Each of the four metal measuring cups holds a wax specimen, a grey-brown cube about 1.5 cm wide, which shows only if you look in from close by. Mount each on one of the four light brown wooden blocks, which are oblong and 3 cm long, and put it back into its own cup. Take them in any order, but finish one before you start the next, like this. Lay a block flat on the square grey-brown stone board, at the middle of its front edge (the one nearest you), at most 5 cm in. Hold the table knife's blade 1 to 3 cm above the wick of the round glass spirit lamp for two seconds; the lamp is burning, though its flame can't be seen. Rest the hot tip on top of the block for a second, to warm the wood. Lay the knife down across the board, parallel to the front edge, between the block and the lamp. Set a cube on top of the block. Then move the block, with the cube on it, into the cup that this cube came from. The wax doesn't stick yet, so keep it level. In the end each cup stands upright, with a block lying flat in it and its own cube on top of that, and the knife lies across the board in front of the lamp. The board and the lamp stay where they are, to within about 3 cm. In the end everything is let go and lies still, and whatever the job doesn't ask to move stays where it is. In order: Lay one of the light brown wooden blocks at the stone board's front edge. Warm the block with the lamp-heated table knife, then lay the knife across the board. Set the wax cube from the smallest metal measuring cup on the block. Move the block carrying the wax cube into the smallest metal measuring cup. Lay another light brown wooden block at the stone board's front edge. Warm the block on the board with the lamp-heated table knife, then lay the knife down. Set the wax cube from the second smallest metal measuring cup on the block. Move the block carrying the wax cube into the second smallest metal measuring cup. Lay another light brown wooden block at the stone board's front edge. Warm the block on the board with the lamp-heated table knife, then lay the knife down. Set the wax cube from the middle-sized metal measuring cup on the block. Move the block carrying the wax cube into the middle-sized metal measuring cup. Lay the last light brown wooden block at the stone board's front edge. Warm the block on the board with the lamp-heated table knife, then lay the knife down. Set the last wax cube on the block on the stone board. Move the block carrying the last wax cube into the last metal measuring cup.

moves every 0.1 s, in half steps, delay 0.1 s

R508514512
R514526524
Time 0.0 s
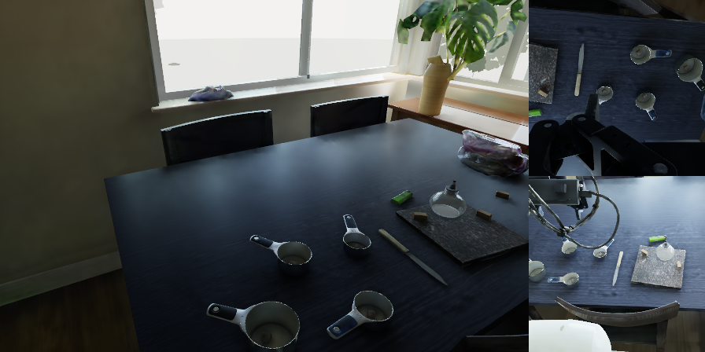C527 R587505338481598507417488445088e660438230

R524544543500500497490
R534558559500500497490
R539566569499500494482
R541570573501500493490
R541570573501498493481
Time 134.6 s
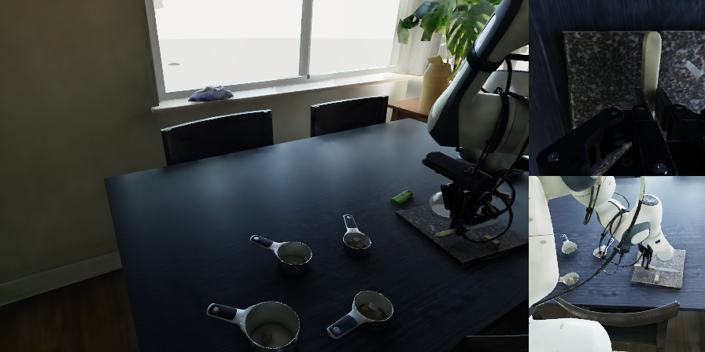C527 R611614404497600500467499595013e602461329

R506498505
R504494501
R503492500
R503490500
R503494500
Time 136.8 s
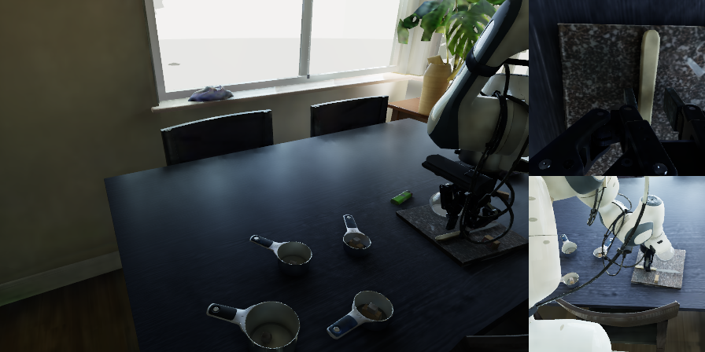C527 R611614405496600499464499593030e603461330

R473402480498484499493
R448410475497480500493
R424436466498478499493
R415462458497476497500
R412482456497476497500
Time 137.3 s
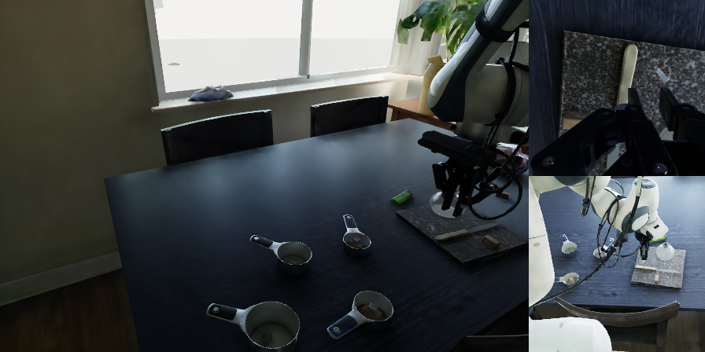C527 R603601406496600500452498588023e603454324

R412492456498476496500
R412494458497476497500
R411494460497474497500
R410492464500474497500
R409490469500474497500
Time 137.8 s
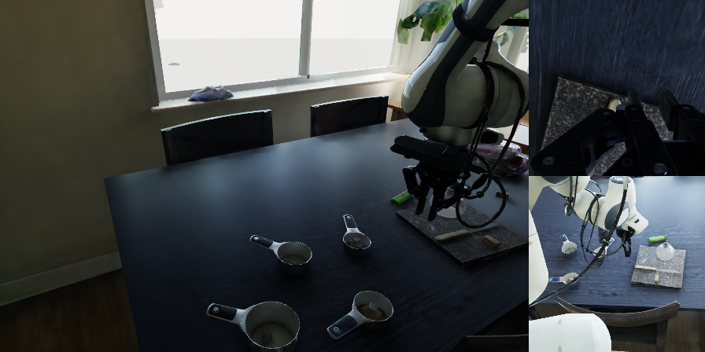C527 R586601400498600498437500577023e597453319

R406490472501474498500
R407490475500474500500
R407492475500474500500
R408494476500472497500
R410496474500472497500
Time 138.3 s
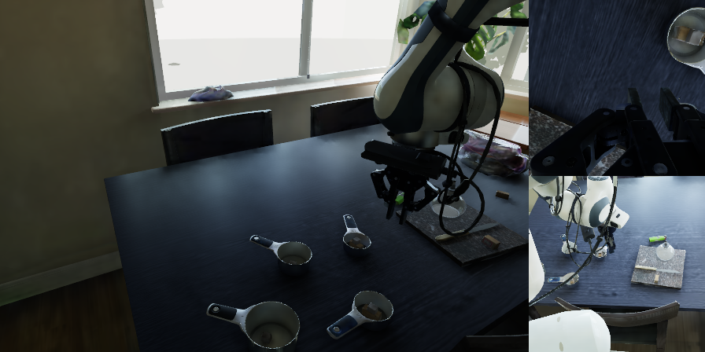C527 R568600395498600499424499565023e592453316

R408500476500472497500
R408504476500472497500
R410508477498470496500
R410508477498470496500
R409508479498470496500
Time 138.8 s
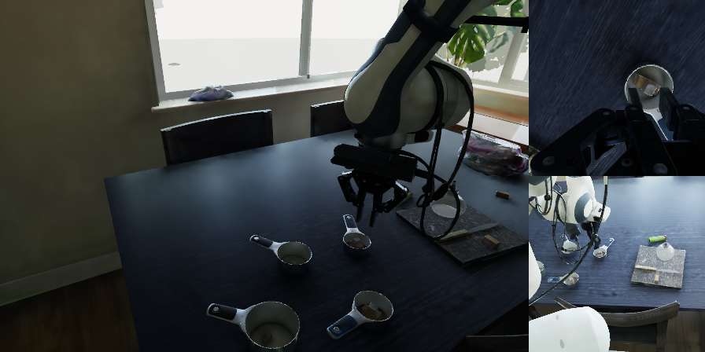C527 R549598390498600500412499548023e588455312

R407508480498470496500
R407510480500470497500
R407510480500470497500
R410512480500470497500
R435512485498478496500
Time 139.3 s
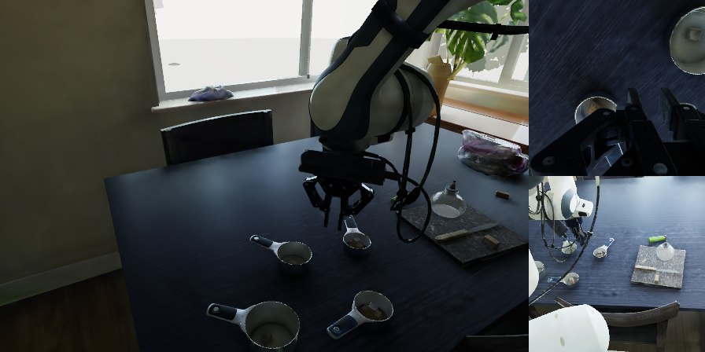C527 R531598386498600500405498531023e583458311

R442512488498482496500
R451514490499484494500
R454514490499484494500
R455514489500484497500
R468514489500488497500
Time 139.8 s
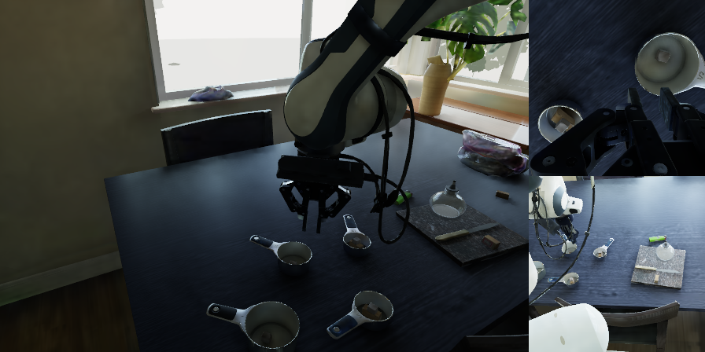C527 R522599385499600500402499521023e580462311

R476516491498490496500
R481516492498492496500
R481518492498492496500
R479520491500492497500
R479520491500492497500
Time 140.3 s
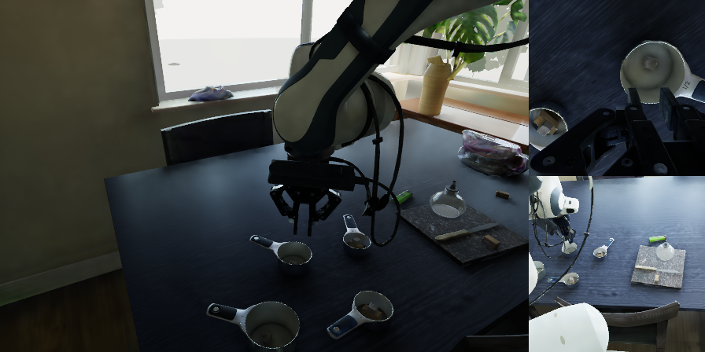C527 R518601384499600500401499517023e578464311

R479520491500492497500
R484516492500492497500
R488512493500494497500
R491510492
R492508494
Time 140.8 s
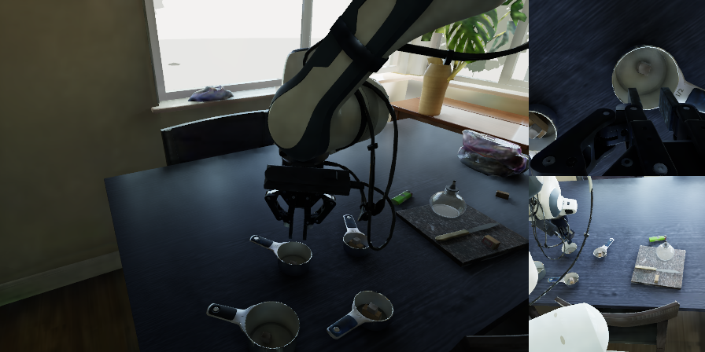C527 R516602384498600500401499514023e577466311

R495508493
R495508493
R498506496
hold
R503500503
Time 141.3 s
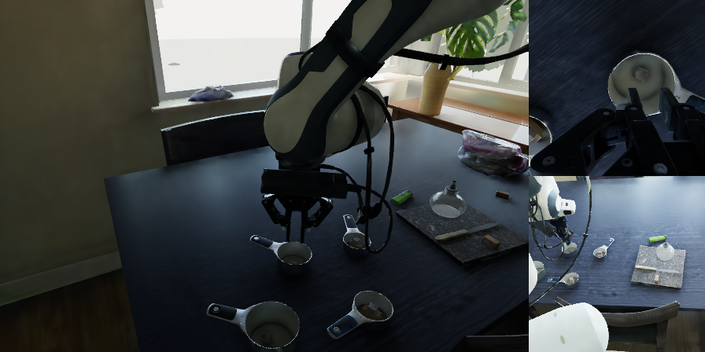C527 R515603383499600500401499512023e576467311

R505498504
R503498503
hold
hold
hold
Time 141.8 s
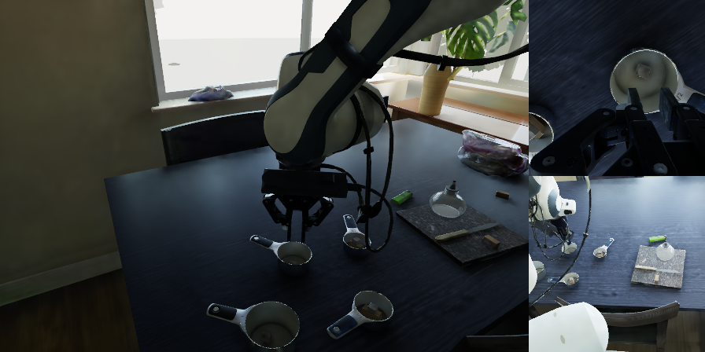C527 R515603383500600500401500512023e576467311

hold
R496512499500512500500
R494526501500522500500
R492546501500534500500
R489558501500542500500
R489548501500534500500
R490546502502524501500
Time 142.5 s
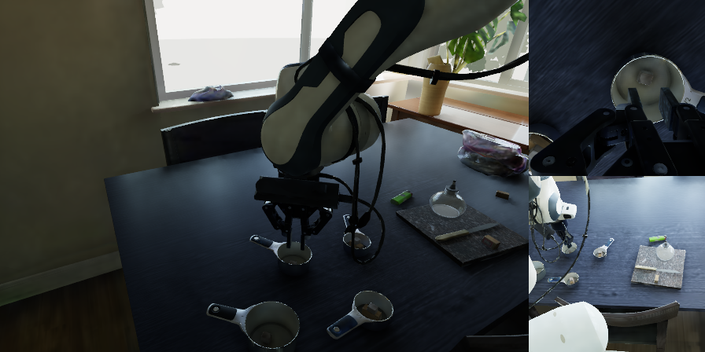C527 R516609382501600499404502528023e574471311

R492538504502516504500
R492532504502512504500
R492522506503510505500
R491514508503508505500
R491508508503508505500
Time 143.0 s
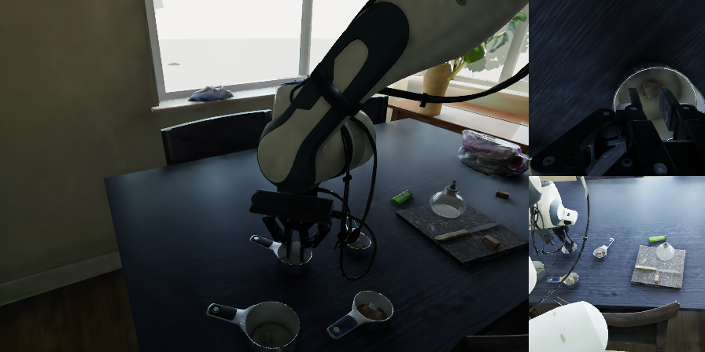C527 R516614382502600498405503532023e572475311

R491504508503506505500
R491504508503506505500
R491504508503506505500
R493512505503506503500
R495518503
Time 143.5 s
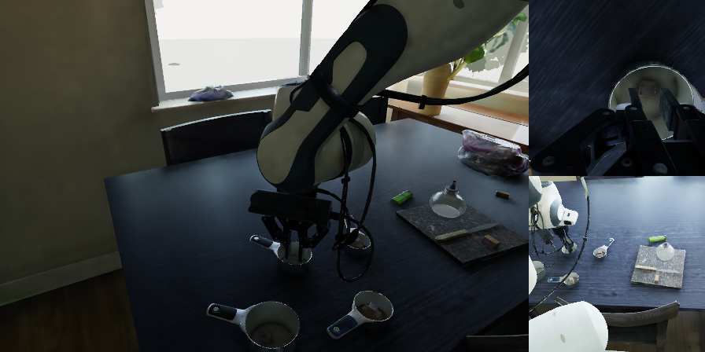C527 R515615383501600499406501534023e572475312

R496522502
R494518501
R496516499
R496514499
R494512498
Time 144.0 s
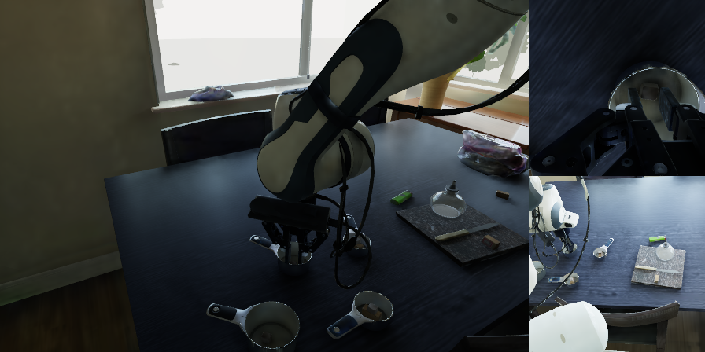C527 R515618383501600500406501535023e571478312

R494510498
R493506499500500503477
R494504498500500503477
R494502498500500503480
R495502496499500502486
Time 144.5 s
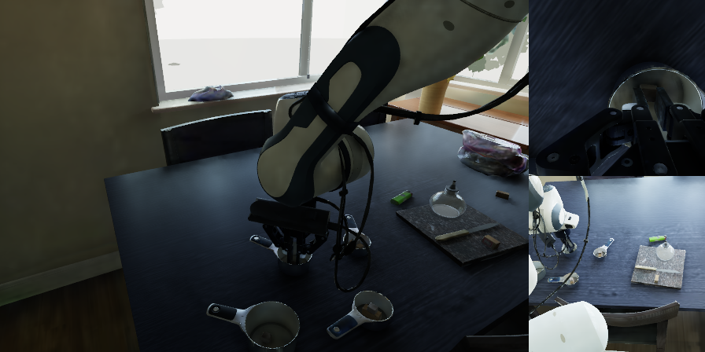C527 R515619383501600500406501535014e571478312

R495502496499500502486
R495502496499500502486
R495502496
hold
hold
hold
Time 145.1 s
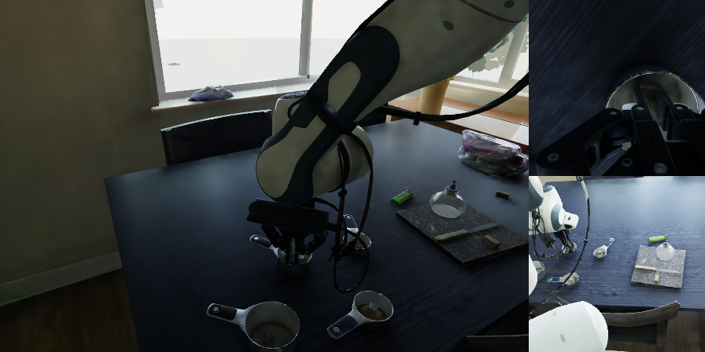C527 R514619383501600500406501535014e571478312

R505482497
R508460494
R509432492500496500490
R511404493500494500490
R524388494498488499490
R539382496498484496490
R573404496497480495490
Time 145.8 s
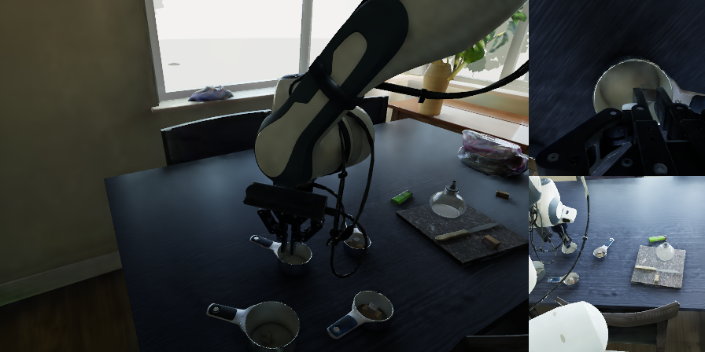C527 R512610384497600501406497534014e573473311

R602428496496478492490
R624456494496478492490
R633472493496476492490
R629478495498476493490
R623478496501476496490
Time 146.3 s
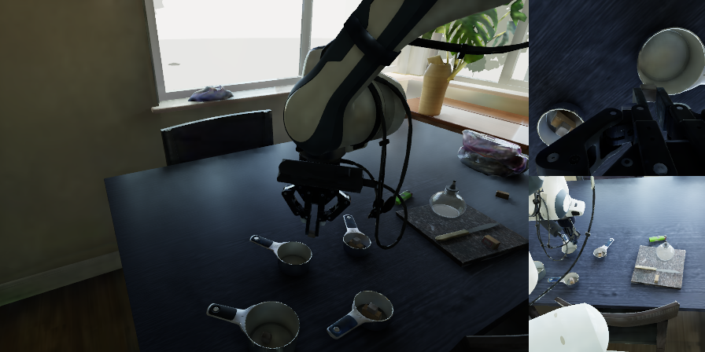C527 R528602387499600499403499524014e580462312

R619478495501476496490
R616476492500476497490
R614476491500476497490
R613476492501476498490
R613476492501476498490
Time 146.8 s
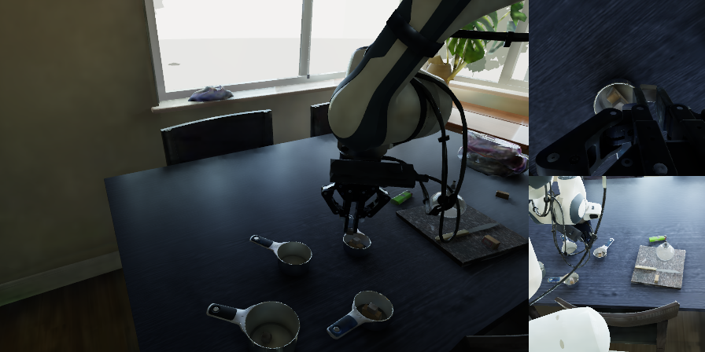C527 R548602389500600500401500513014e588457314

R610476493501476498490
R609476491500476500490
R609476491500476500490
R609478491500476500490
R607478493501476498490
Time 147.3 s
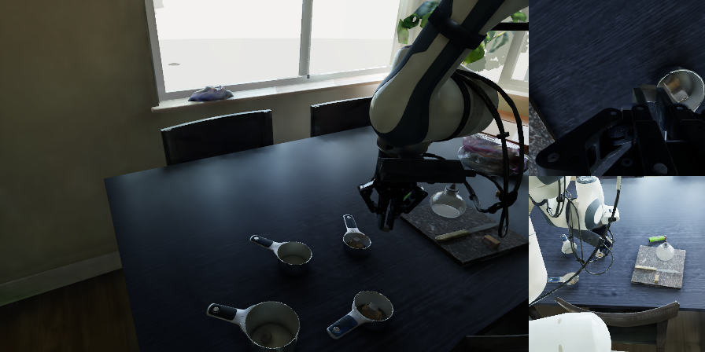C527 R567601392499600500400499503014e596452317

R607478493500476497490
R604478493500476497490
R604478493500476500490
R604480493500476500490
R604480493500476500490
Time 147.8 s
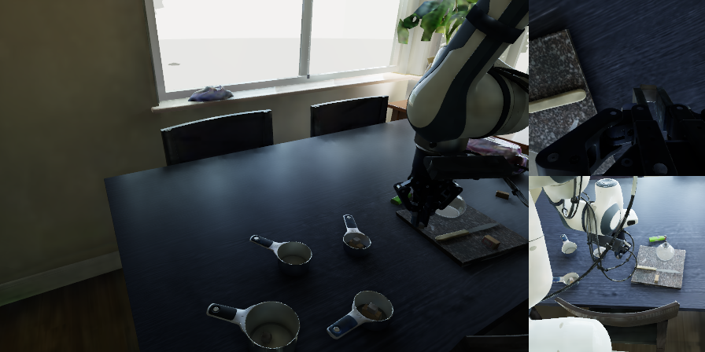C527 R583601394500600499400500493014e603450320

R604480493501476498490
R602480493501476498490
R602480493501476498490
R600480495501476498490
R596480494500476500490
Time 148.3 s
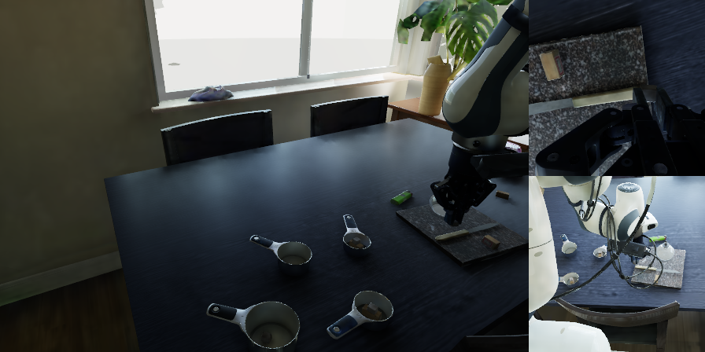C527 R604601396500600500402500482014e612448322

R570480491500480500490
R562482491500482500490
R553484489501482498490
R550486490501484498490
R546486489501484498490
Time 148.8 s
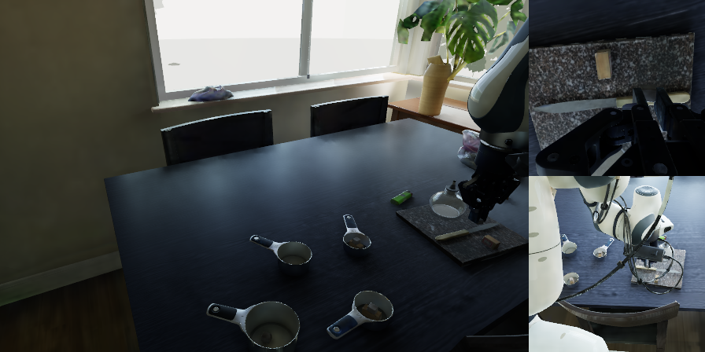C527 R616601397499600500403499474014e618447324

R533486488500488497490
R529488487500488497490
R523490488500488497490
R526492488501488498490
R527494489501490498490
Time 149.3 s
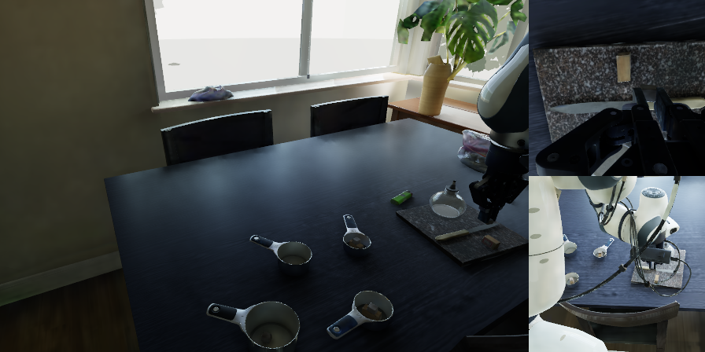C527 R620601398499600500404499471014e620447325

R527496489501490498490
R527498489500490497490
R522498489500490497490
R516498490500490497490
R510496491500492497490
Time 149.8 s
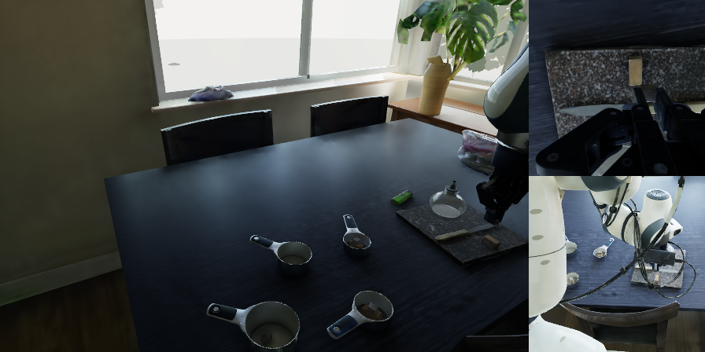C527 R624602398499600500405499469014e622447325

R510496491500492497490
R510496491500492497490
R510496491500492497490
R509496492
R506494492
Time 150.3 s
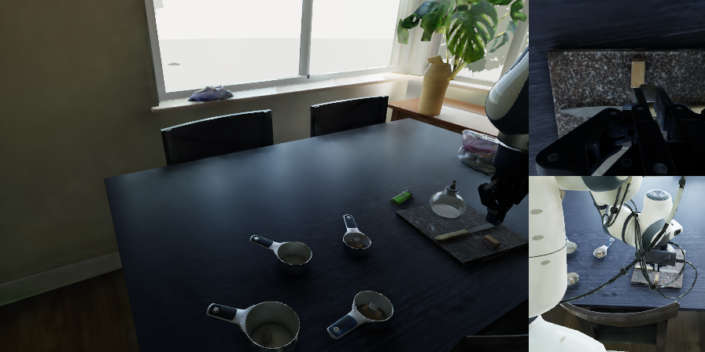C527 R624602397500600499406500467014e622447325

R504494495
R501492496
R500492497
R498492499
R500496500
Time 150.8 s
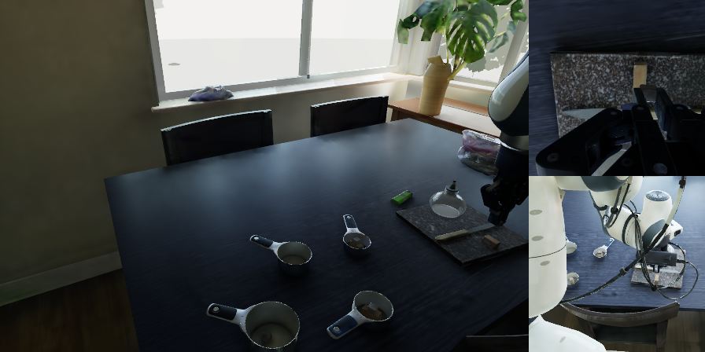C527 R625601396500600500406500466014e623447325

hold
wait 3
R500518503500498500490
R499536507500494500490
R499552507
R498562509
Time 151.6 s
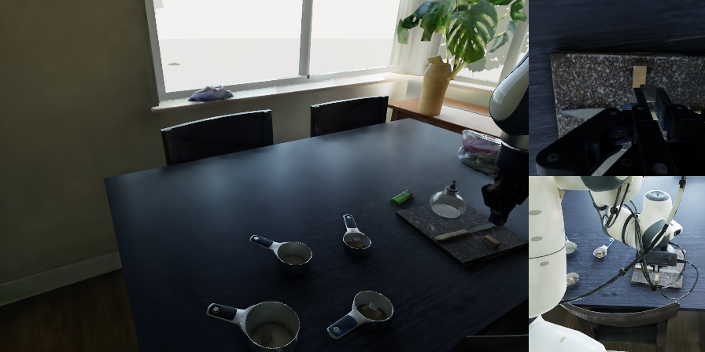C527 R625602396500600500407500464014e623447325

R498558512
R497544516
R495530519
R495520519
R493514518
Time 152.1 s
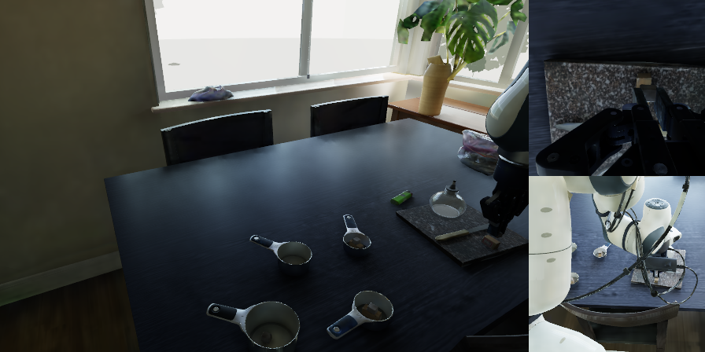C527 R625608395501600499407501463014e623451328

R494514516
R496514515
R495518512
R498522509
R498520506
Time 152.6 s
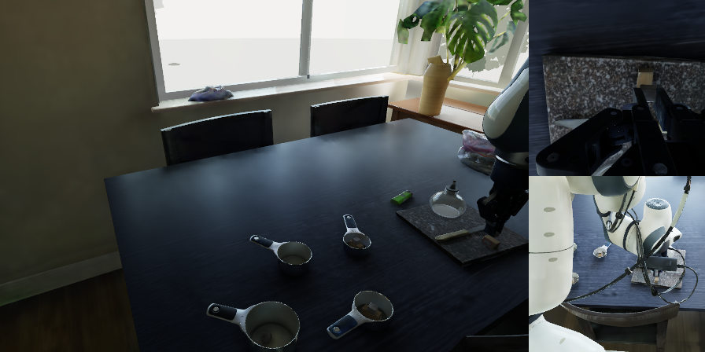C527 R625610397501600500407501463014e623452330

R497516503
R497510503499500502515
R499504502500502503515
R499500502500502503515
R497500500499502502507
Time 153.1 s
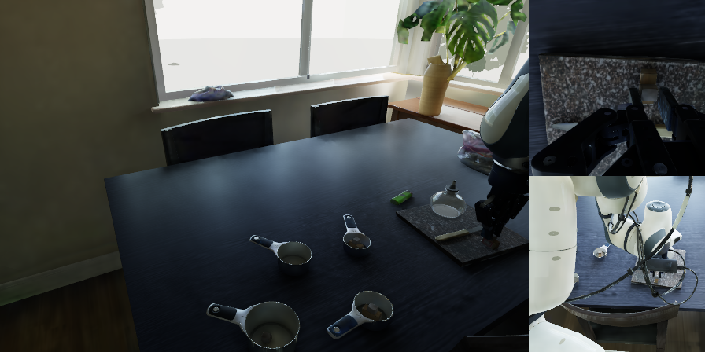C527 R625612397500600500407500463029e623454331

R497506500
R497512497
R497516497
R498518496
R498520499
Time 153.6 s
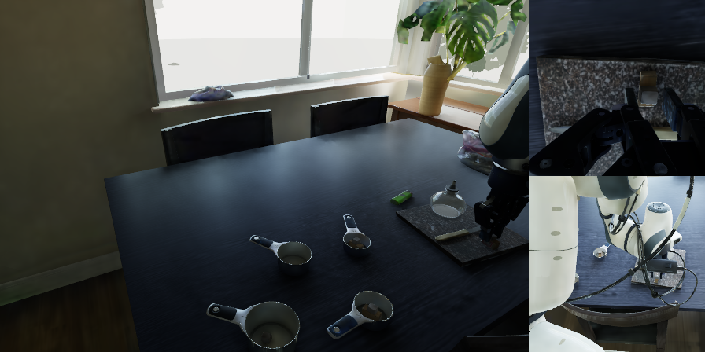C527 R625613397500600499407500463029e623455332

R500518500
R500514500503500500472
R502508501503500500472
R500504500502500501475
R500500500500500500484
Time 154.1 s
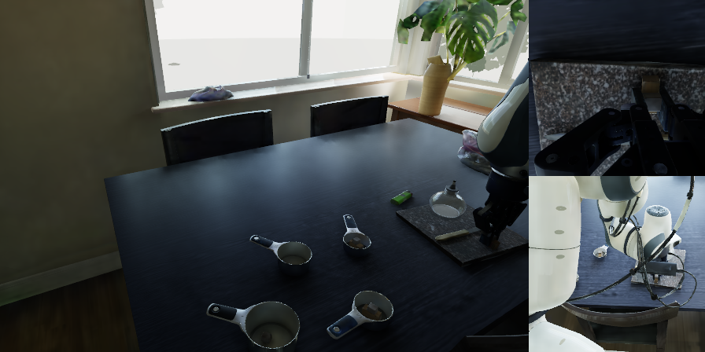C527 R625616397500600500407500463015e623456333

R500500500500500500485
R500500500500500500485
R500480500500500500485
R500460500
R498432499500498500490
R497406495500496500490
R477398484497492500490
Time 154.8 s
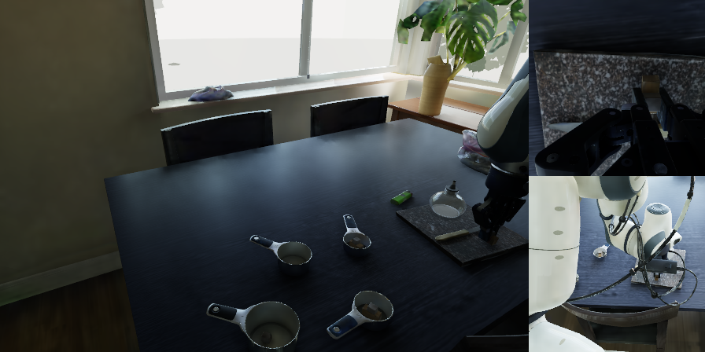C527 R624611400500600502407500463015e623454331

R459400471496490499490
R434426463494488498490
R421450458494488495490
R415472458494490495490
R415484461494492495490
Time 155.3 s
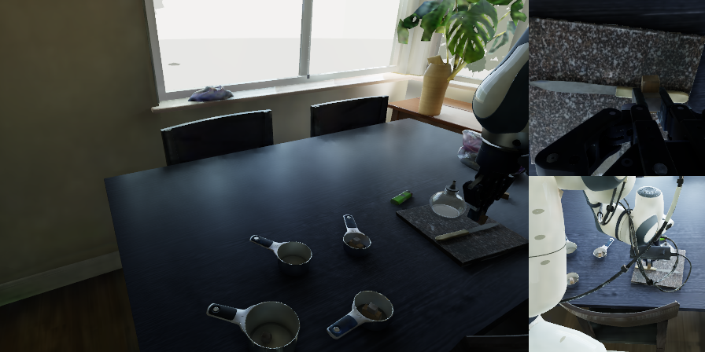C527 R611600398497600502410499456015e620447324

R419486464495492493490
R419486466495492493490
R416486469495492493490
R415486474494492495490
R414486478494494495490
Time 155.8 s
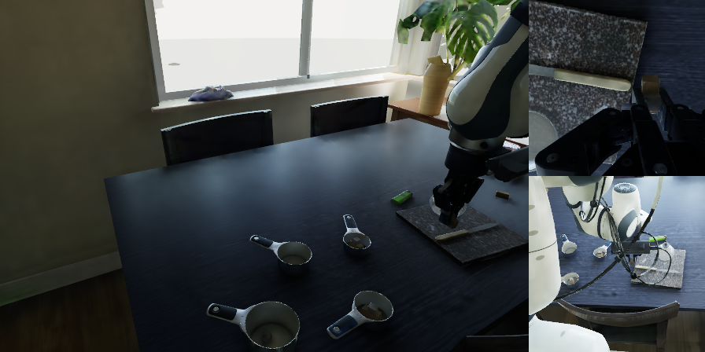C527 R593600394498600502414499450015e612447321

R413488480495494493490
R414492481497494495490
R412494481497492495490
R413498482495492493490
R415500484495492493490
